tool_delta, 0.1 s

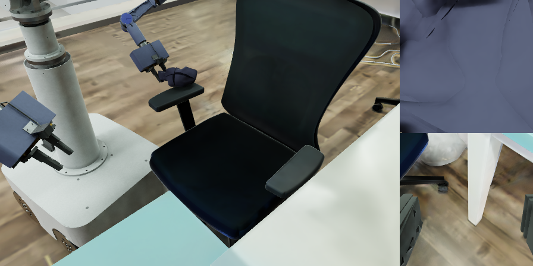R -299 479 488, 70 70 -11, -15 -1 -99, 41. L -153 675 1183, 54 70 -46, -66 1 -75, 42. Camera 1353, 0 64 77, 100 0 0

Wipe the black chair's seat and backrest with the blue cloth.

R500500500500500500501 L498501503499501500488
